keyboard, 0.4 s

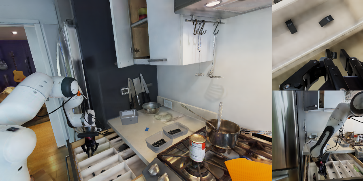R -411 700 853, 3 88 -48, -100 0 -6, 22. Camera 580, -2 25 97, 100 9 0

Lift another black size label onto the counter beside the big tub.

> x1
